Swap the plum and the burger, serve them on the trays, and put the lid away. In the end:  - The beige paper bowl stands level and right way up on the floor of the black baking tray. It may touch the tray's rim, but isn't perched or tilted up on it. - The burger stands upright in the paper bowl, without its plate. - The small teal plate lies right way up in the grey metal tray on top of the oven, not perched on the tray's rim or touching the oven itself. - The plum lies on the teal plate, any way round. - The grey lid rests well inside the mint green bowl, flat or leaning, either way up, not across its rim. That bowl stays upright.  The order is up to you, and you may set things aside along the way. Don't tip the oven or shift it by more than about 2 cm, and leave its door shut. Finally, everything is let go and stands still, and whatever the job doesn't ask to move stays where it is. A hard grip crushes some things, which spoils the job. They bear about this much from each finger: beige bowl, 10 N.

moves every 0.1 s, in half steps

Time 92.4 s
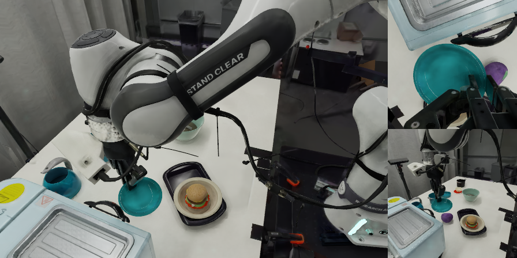C541 R464629345499600499426500567017e577522347

R422466441
R421470438501504498490
R419472437
R421474438
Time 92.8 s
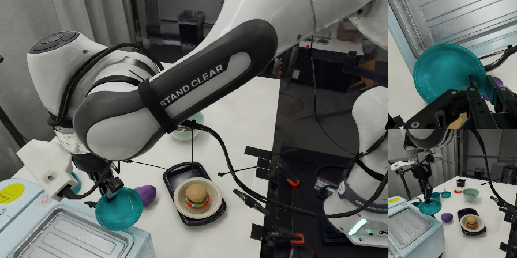C541 R453626334499600500426500567017e569527343

R419480436
R421484438
R425488444
R438490458
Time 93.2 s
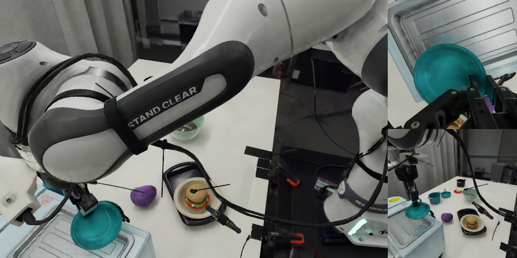C541 R444626324500600500426500567017e562535339

R451500470
R462508482
R469510486
R476508489
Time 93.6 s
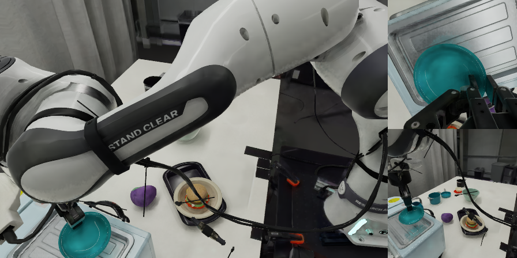C541 R439630321500600501426499567017e557540337

R480504492
R481498492
R483496493
R483496493
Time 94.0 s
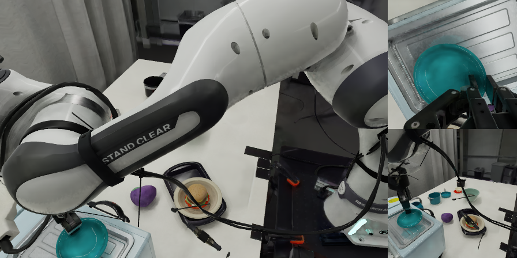C541 R438633320500600501425499567017e555543336

R483496493
R487494496
R488488498
R490484499
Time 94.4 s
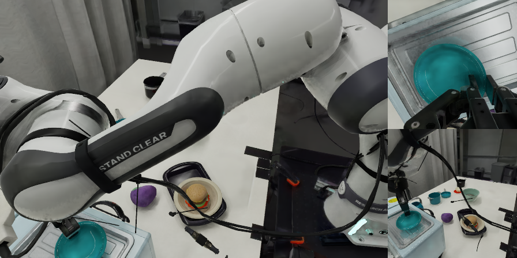C541 R437635318500600501425499567017e554545336

R491482501
R493480502
R495482503
R495484503
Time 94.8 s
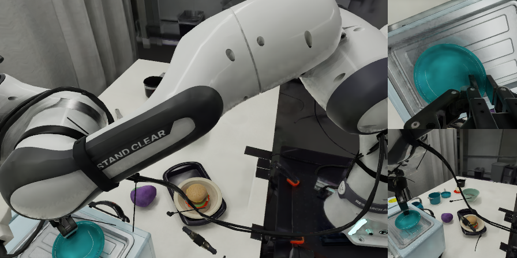C541 R436634318500600501426499568017e553545336

R497488503
R499494502
hold
hold
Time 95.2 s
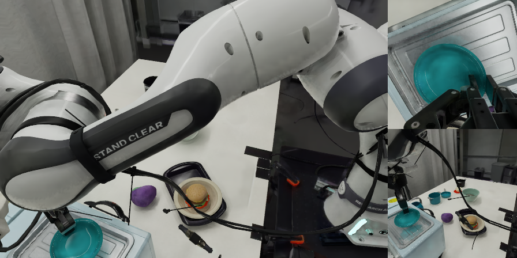C541 R436632319500600499427501569017e553545337

R501504498
R501502498
hold
hold
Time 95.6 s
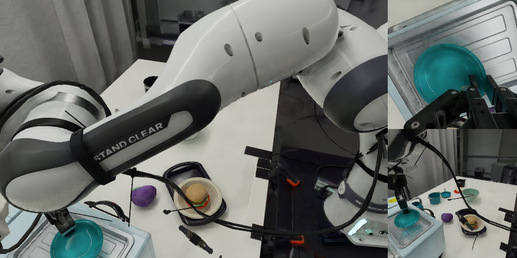C541 R436633318500600499427501568017e553545337

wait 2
R494512498
R490522497502498501490
R489526496
R489528496
R489526496
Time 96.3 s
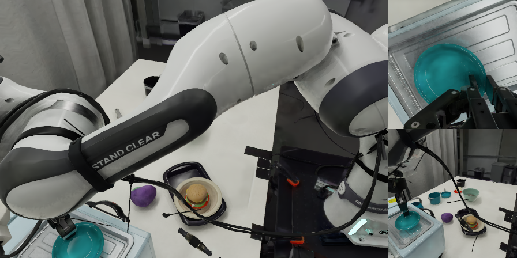C541 R436636318502600500427501568017e552547336

R490524497
R490522497
R490516499
R488514498
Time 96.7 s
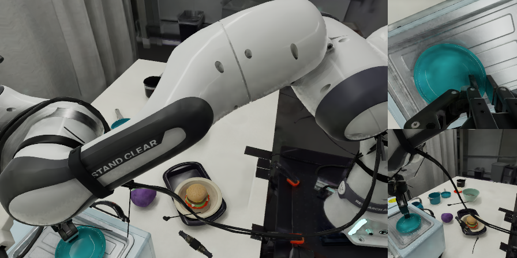C541 R436639318503600500427502568017e551548336

R488514498
R488512498
R488510498
R488506498
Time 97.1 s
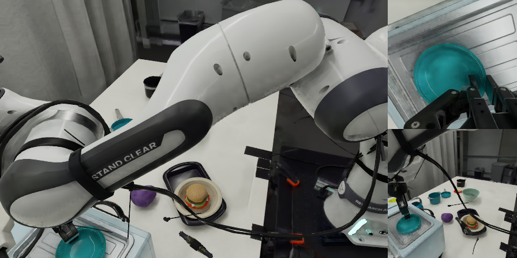C541 R436640318503600501427502568017e551549336

R489506496
R488506498
R488506498
R492508498499498504520
R496508499499498502520
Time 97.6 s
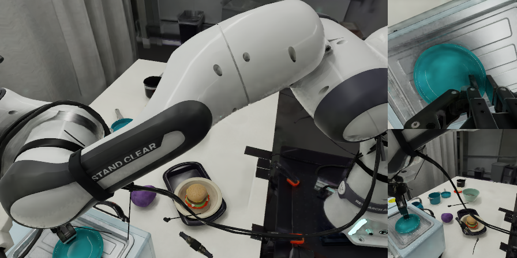C541 R434640318501600500427500568021e551549336

R498508499499498502520
R502504501500498500512
R504498501
R506494502
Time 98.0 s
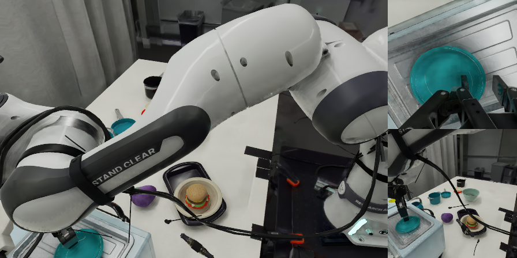C541 R434641318500600500427500568037e550549336

R506492502
R506492502
R506492502
R506492502
R506494502
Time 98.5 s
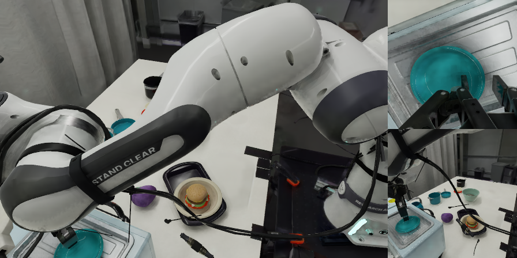C541 R434641318500600500426500567037e550549336

R506496502
R506498502
R506500502
R504502501
